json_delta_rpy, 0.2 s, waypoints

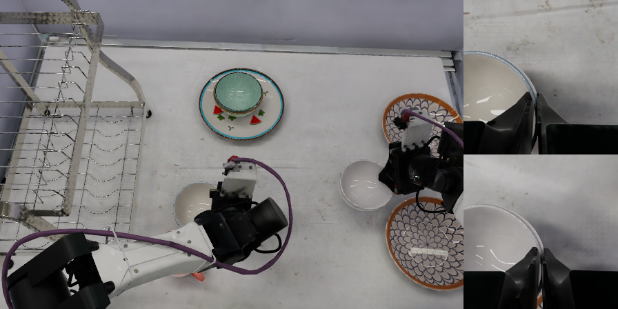R 338 -297 112, 56 33 -76, 34 -93 -14, 4. L 274 38 76, 78 9 -62, 1 -99 -13, 6. Camera -9 25 908, 43 0 -90, 3 -100 1

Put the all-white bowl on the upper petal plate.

{"right": {"position": {"x": 52.0, "y": -68.5, "z": 20.0}, "rotation": {"roll": -0.3, "pitch": 1.2, "yaw": -12.3}, "grip": 0.00}, "left": {"position": {"x": 0.9, "y": -1.0, "z": -0.3}, "rotation": {"roll": 0.1, "pitch": 0.3, "yaw": 0.2}, "grip": 0.00}}
